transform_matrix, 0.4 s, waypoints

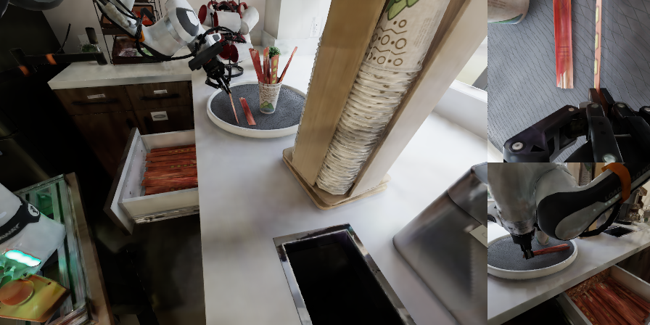R 741 181 61, 36 -37 -85, -74 44 -51, 3. Camera 282 -508 416, 46 57 -68, 79 -62 1
matrix: -0.568 -0.740 0.360 0.741 -0.815 0.443 -0.375 0.181 0.118 -0.506 -0.854 0.061; gripper: 0.003

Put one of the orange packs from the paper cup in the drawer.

matrix: -0.547 -0.737 0.397 0.753 -0.831 0.421 -0.364 0.188 0.101 -0.529 -0.843 0.056; gripper: 0.024
